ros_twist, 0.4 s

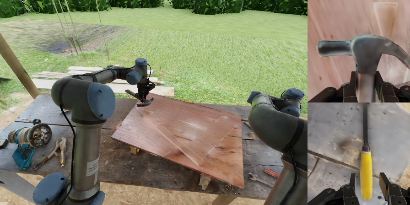R 627 -737 87, 0 0 -100, 50 -86 0, 37. L 686 116 151, 0 0 -100, -89 47 0, 29. Camera -113 -142 844, 74 16 -65, 22 -98 0

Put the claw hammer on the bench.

right_twist: {linear: {x: 0.000, y: 0.000, z: 0.000}, angular: {x: 0.00, y: 0.00, z: 0.00}}
right_gripper: {position: 0.037}
left_twist: {linear: {x: -0.045, y: 0.462, z: -0.024}, angular: {x: 0.00, y: 0.01, z: 1.36}}
left_gripper: {position: 0.000}
